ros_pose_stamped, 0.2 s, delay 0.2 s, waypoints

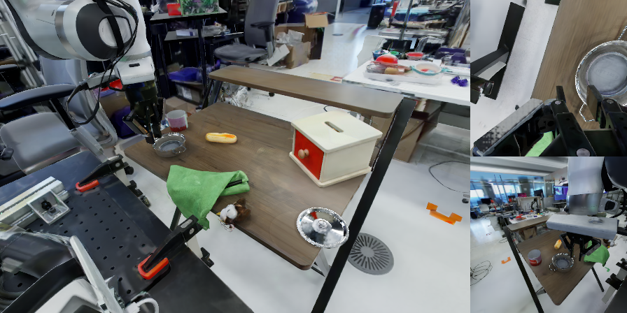R 466 223 80, -2 0 -100, 90 43 -2, 29. Camera 256 -353 408, 53 61 -59, 73 -68 -6
pose: {position: {x: 0.4662, y: 0.2227, z: 0.0802}, orientation: {x: -0.535, y: -0.845, z: 0.005, w: 0.010}}
gripper: {position: 0.0286}

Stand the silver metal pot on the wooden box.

pose: {position: {x: 0.4765, y: 0.2292, z: 0.0702}, orientation: {x: -0.534, y: -0.846, z: 0.003, w: 0.001}}
gripper: {position: 0.0280}
